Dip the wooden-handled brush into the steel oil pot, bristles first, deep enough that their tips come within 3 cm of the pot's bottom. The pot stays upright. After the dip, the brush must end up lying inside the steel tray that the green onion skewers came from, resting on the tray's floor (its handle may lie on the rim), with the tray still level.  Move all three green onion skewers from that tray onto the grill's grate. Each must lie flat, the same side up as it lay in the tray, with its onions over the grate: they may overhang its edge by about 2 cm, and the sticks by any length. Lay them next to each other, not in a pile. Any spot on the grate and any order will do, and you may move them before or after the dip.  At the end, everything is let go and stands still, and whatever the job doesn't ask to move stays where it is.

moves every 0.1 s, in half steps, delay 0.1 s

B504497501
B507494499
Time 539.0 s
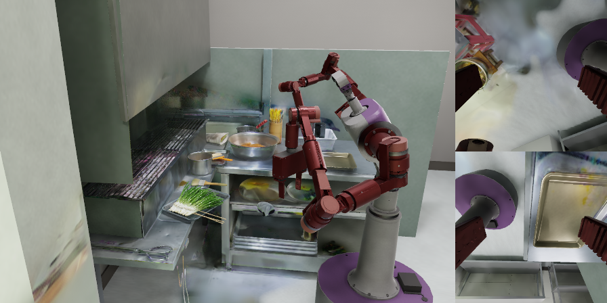C520 R613676782530595499507499600092e648594851 L559669591502600499572499570092e576652526 E500533

B511491498
B513489498
B514489498
B515489498
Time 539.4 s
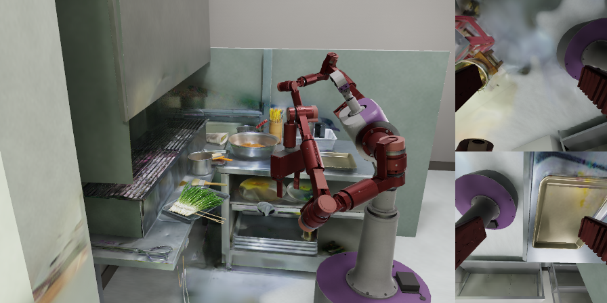C520 R610676784530595499507499600092e646594853 L557669593502600499572499570092e573652528 E500533

B515489498
B515489497
B515488497
B514488497
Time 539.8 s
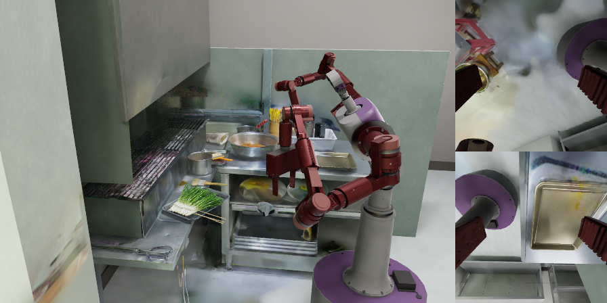C520 R608676787530595498508499600092e644594856 L553669596502600499572499569092e570652531 E500533

B511491498
B507494499
B504497499
hold
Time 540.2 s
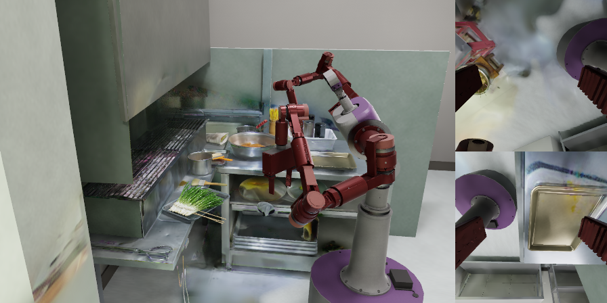C520 R605676790530595498508499600092e642594859 L551669599502600499572499569092e567652534 E500533

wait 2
L495500509504500502500e498506504
L477498531516502502500e497522512
L456496557531502505500e495546527
L435494575543500508500e496568539
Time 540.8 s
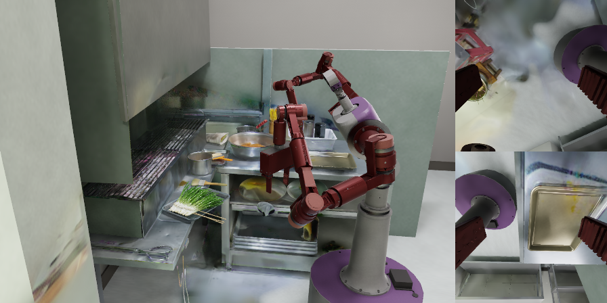C520 R605676790530595498508499600092e642594859 L545668606500599512573492568092e566658537 E500533

L418494583553498509500e501586548
L398496579561492508500e510604559
L386506560561486506500e523612566
L375526535561478504500e536620573
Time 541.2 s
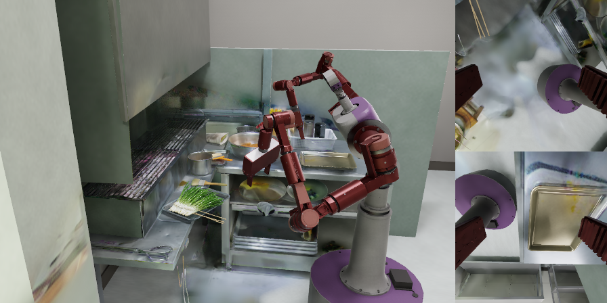C520 R605676790530595498508499600092e642594859 L527666620493588547572472564092e568674547 E500533

L372556507557472502500e552620575
L382592482548468497500e564614574
L400624464539466492500e570602571
L425638457529468491500e571584565
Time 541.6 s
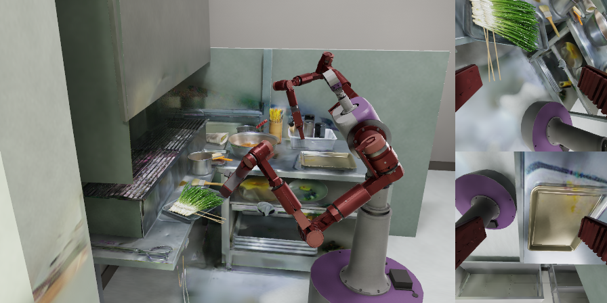C520 R605676790530595498508499600092e642594859 L501680620478563574559448562092e578698562 E500533

L451642459519470488500e566568555
L474620466513478489500e552548541
L490576479507488493500e533528525
L497530492502496498500e513510511
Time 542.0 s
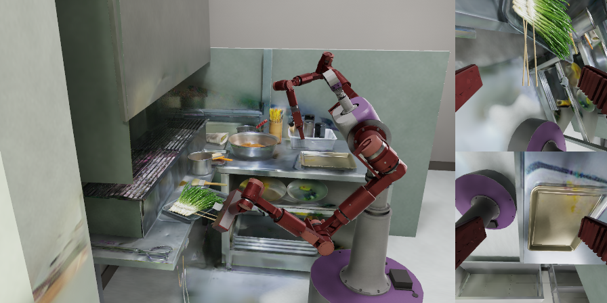C520 R605676790530595498508499600092e642594859 L491706612468555577543436564092e590711572 E500533

L500506500
hold
hold
hold
L498498500512492501460
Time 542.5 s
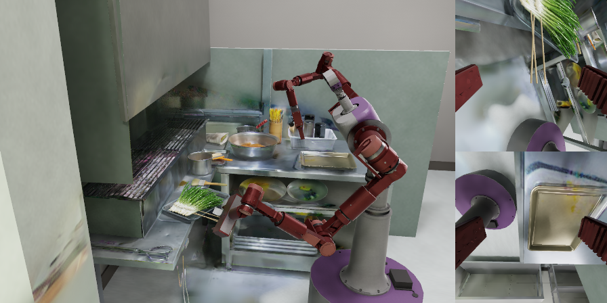C520 R605676790530595498508499600092e642594859 L491709612468555577542435564092e593713574 E500533

L498496500524484503460
L502502502516488502460
L502502502506496499460
L500500500502500500474
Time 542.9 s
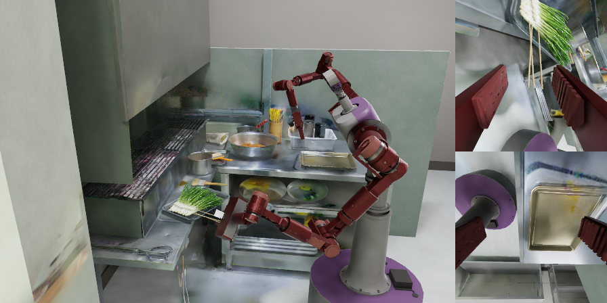C520 R605676790530595498508499600092e642594859 L491708612461546580539430560033e597716576 E500533

L500500500500500500490
hold
hold
hold
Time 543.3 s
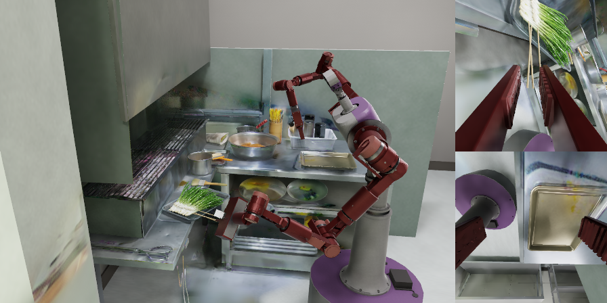C520 R605676790530595498508499600092e642594859 L491708612461546580539429559016e597716577 E500533

L490514519e501502510
L476544557e503504532
L475552565e504506538
L490528535e502502520
L499504508
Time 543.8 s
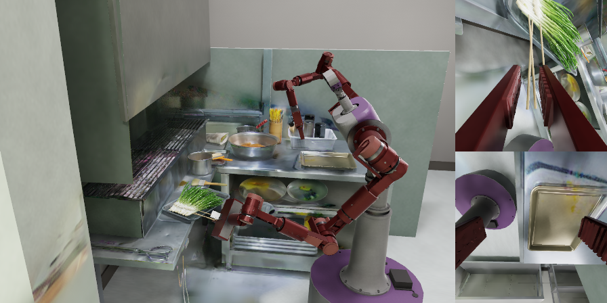C520 R605676790530595498508499600092e642594859 L487715621461545580539429559016e597716582 E500533

hold
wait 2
L497506506e500500504
L494518517e503502510
L494520521e503502512
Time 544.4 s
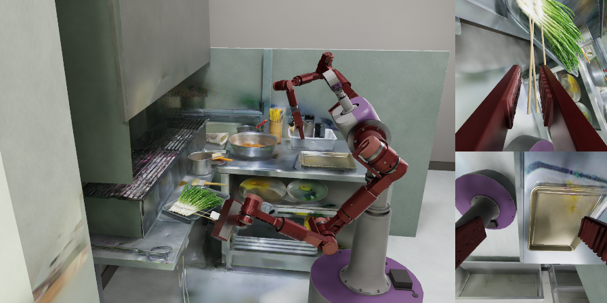C520 R606676790530595498508499600092e642594859 L486716622461545580539429559016e597717582 E500533

L497510512e503502506
hold
hold
hold
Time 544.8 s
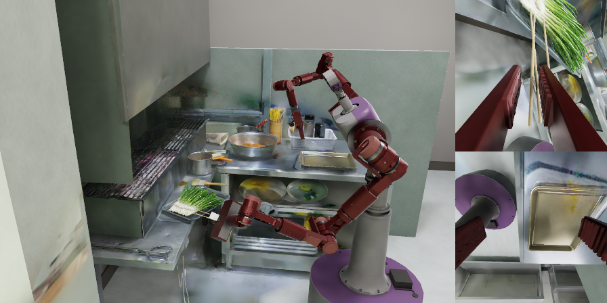C520 R606676790530595498508499600092e642594859 L485718624461545580539429559016e597717584 E500533

hold
L500500500500500500484
L500500500500500500484
hold
hold
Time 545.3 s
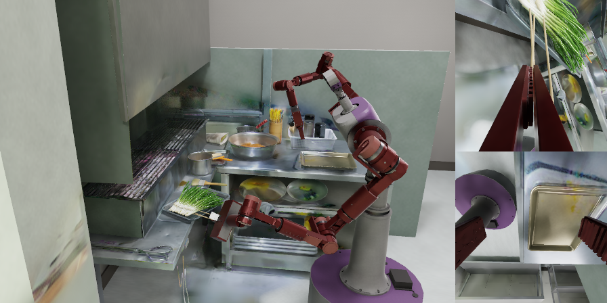C520 R606676790530595498508499600092e642594859 L485718625461545580539429559000e597717584 E500533

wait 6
L504488502e498500504
L518456502496500502500e495498515
L536418502492500505500e493496527
L552392497489498507500e488494537
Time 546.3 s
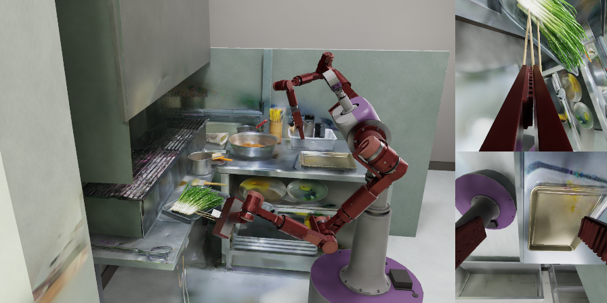C520 R606676790530595498508499600092e642594859 L490710625461548579539431561000e597717587 E500533

L565386485488492505500e486494542
L578386476490486505500e489492545
L583400469492482505500e491492547
L579420466494480503500e490492541
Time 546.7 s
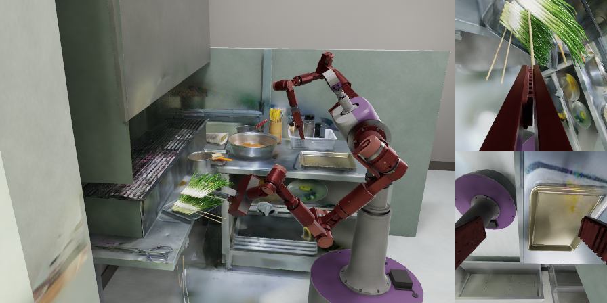C520 R606676790530595498508499600092e642594859 L504689621453552572536437569000e595716594 E500533

L563442469498482502500e493492533
L540466482500490502500e496496521
L515486494e499498508
L502496500
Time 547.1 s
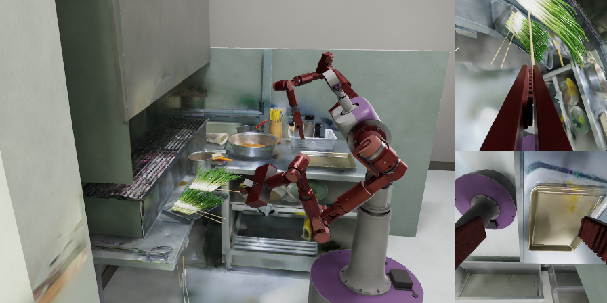C520 R606676790530595498508499600092e642594859 L515679615446552566530439573000e594714600 E500533

hold
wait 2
L493496507e498498500
L473484531504500500500e488492503
L449472566506502497500e477484506
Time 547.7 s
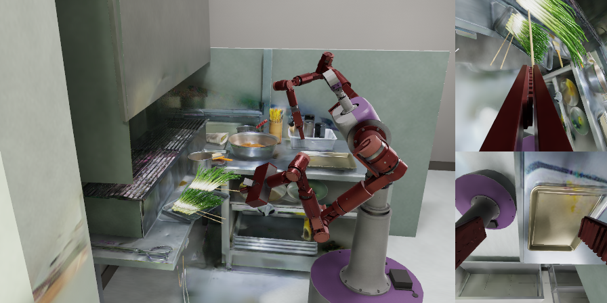C520 R605676790530595498508499600092e642594859 L513678618445552566529437572000e592713601 E500533

L430460598508502497500e463474508
L417450627510502495500e455466511
L413450652509502493500e447458512
L409452674508502495500e443450516
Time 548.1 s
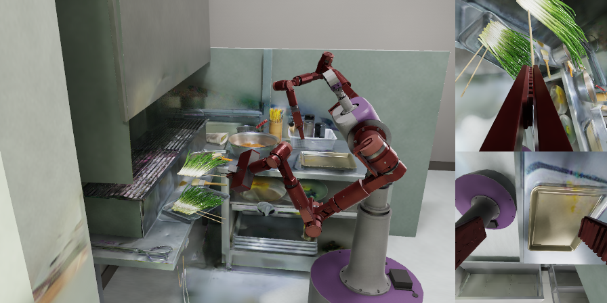C520 R605676790530595498508499600092e642594859 L498670639448549570527432568000e585708602 E500533

L414460684505498493500e442444518
L421470687503496494500e440436518
L425482687500494496500e442430520
L430498674498490498500e446428522
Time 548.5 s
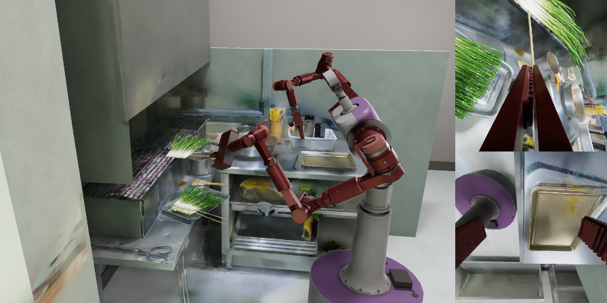C520 R605676790530595498508499600092e642594859 L480663679449549571522428566000e573696606 E500533

L429508654498486500500e452428521
L431514626498486502500e458430522
L432516600499486506500e464434522
L435516571499484508500e472440517
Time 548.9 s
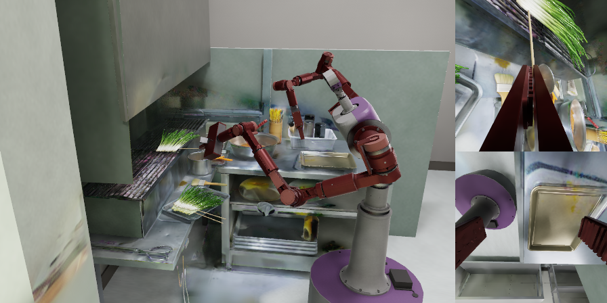C520 R605676790530595498508499600092e642594859 L465665710442550565514428568000e563681610 E500533

L437512551497486508500e476446517
L447510532497490508500e484456516
L460500520501492508500e489468509
L477500510500496504500e492480505
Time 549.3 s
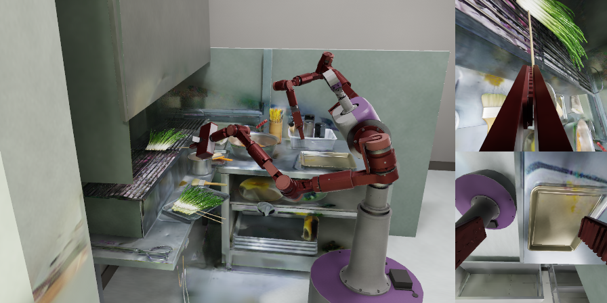C520 R605676790530595498508499600092e642594859 L453668720434547559512429570000e559671613 E500533

L490500503e496492502
hold
hold
hold
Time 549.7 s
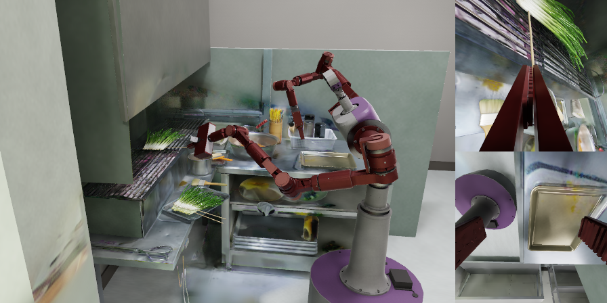C520 R605676790530595498508499600092e642594859 L451668721432546558512429570000e558669614 E500533

hold
L495510507e503498508
L484530518e504496520
L482534518e504496522
L491516511e503498512
L498504502
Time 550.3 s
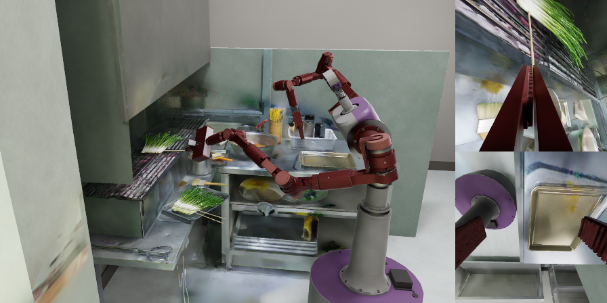C520 R605676790530595498508499600092e642594859 L448673723432546558511429570000e559669617 E500533

hold
hold
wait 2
L500498500500500500516
L500498500500500500516
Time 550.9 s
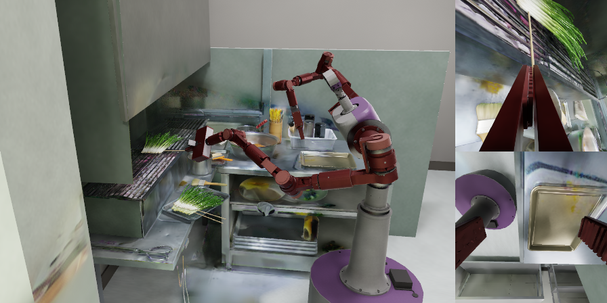C520 R605676790530595498508499600092e642594859 L448673724432546558511429570004e559668617 E500533

L500500500500500500507
hold
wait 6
L506494497502502498500e500504496
L521480486506508495500e502516484
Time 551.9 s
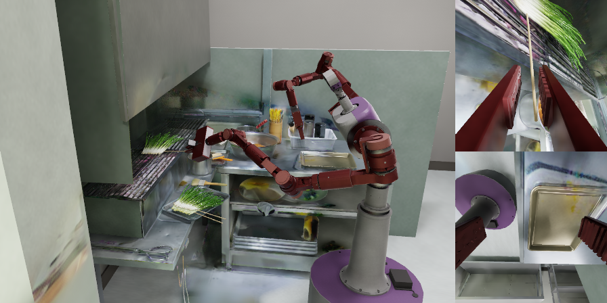C520 R605676790530595498508499600092e642594859 L448673724433546558512429570016e559669617 E500533

L535462470511518493500e505532469
L543446451515522494500e506540461
L544432439518522498500e510542461
L536438440516520502500e509536467
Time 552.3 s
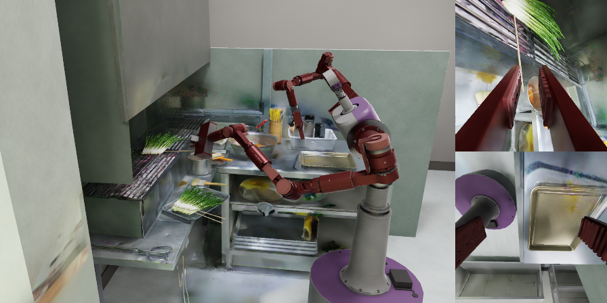C520 R605676790530595498508499600092e642594859 L457661715444541572520422560016e560675611 E500533

L521458456512512503500e508524477
L508484481504504500500e503510492
L502498496
hold
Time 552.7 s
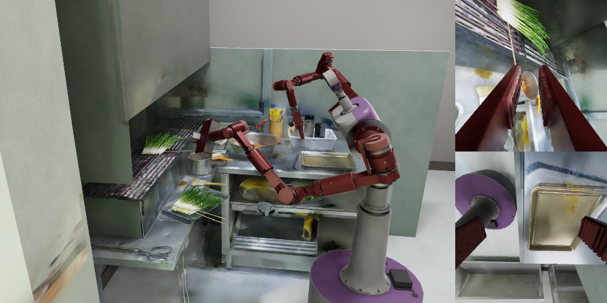C520 R605676790530595498508499600092e642594859 L460656709448537577524420555016e561679607 E500533

hold
hold
L501506492e504506498
L501522470500502498500e509520491
L504546439498506498500e518536482
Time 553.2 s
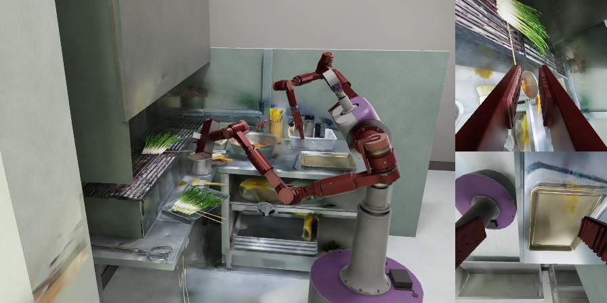C520 R605676790530595498508499600092e642594859 L460657707449537577525420555016e563682606 E500533

L506568407496506496500e529554471
L514584382495508494500e539564466
L523598359496508496500e550572461
L534608342496508498500e560578458
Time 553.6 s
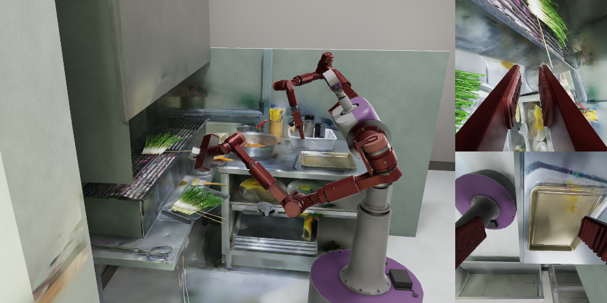C520 R606676790530595498508499600092e642594859 L463674683454541579527422556016e570693600 E500533

L546614328496510498500e568576457
L558610329494510503500e570570456
L568608328494508505500e576566458
L573600337494506505500e574556462
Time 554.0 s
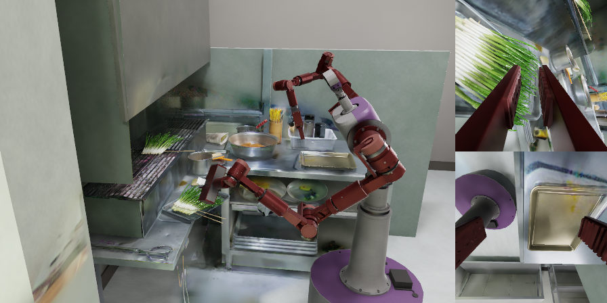C520 R606676790530595498508499600092e642594859 L474697646460543580533425557016e584708591 E500533

L575586355494504505500e569546467
L570568380494504505500e559536472
L557550410494504505500e544524477
L535528448e527514487
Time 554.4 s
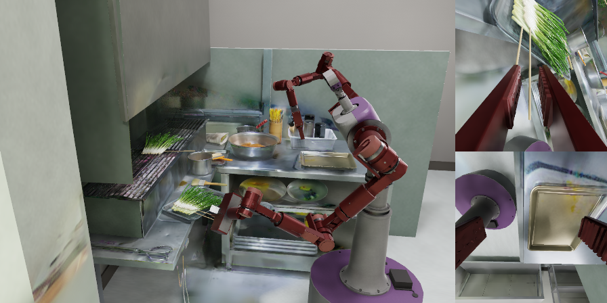C520 R605676790530595498508499600092e642594859 L487711622461545580538429559016e595716585 E500533

L512510481e512506495
L502502496
hold
hold
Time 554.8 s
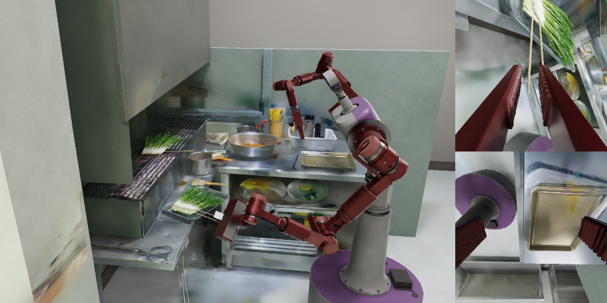C520 R605676790530595498508499600092e642594859 L490713618461545580539429559016e598717584 E500533

hold
L495504511e501500506
L489514531e500500518
L488516537e500500520
L494508519e501500510
hold
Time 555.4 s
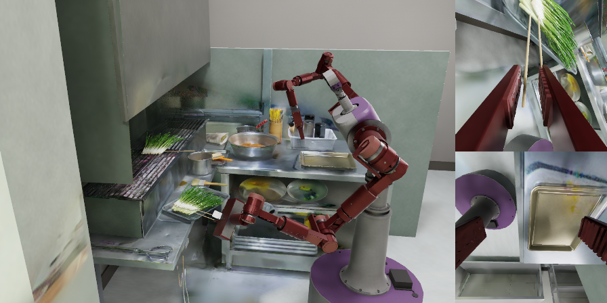C520 R605676790530595498508499600092e642594859 L488715623461545580539429559016e598717587 E500533

hold
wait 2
L497504506e500500504
L492514521e501500510
L490516523e501500512
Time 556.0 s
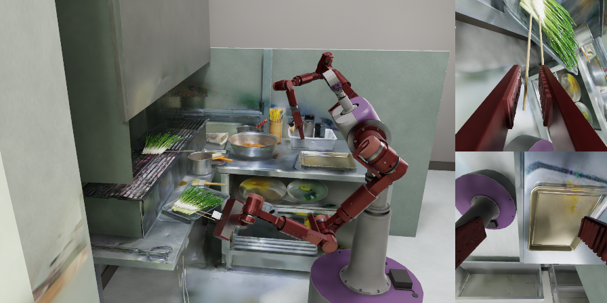C520 R605676790530595498508499600092e642594859 L488716624460545580539429559016e598717587 E500533

L495508511e501500506
hold
hold
hold
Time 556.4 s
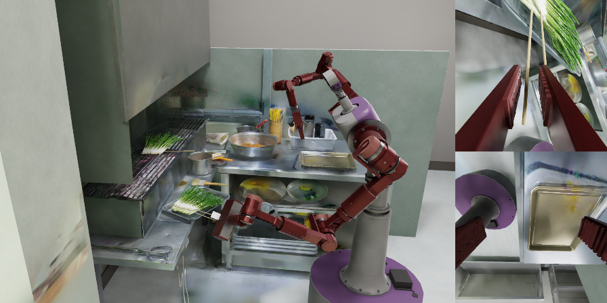C520 R605676790530595498508499600092e642594859 L487718626461545580539429559016e598717588 E500533

hold
L500500500500500500484
L502500500500500500484
hold
hold
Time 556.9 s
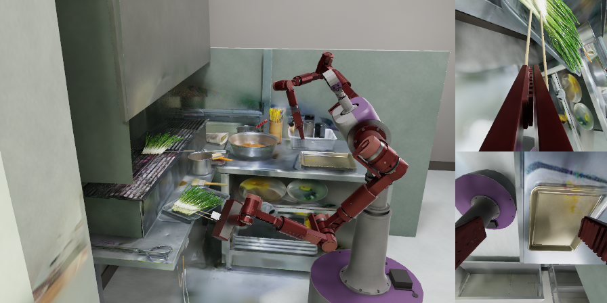C520 R605676790530595498508499600092e642594859 L487718626461545580539429559000e598717588 E500533

hold
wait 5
L504482502e496498498
L517434508498504502500e485492495
L538384514497510506500e473486493
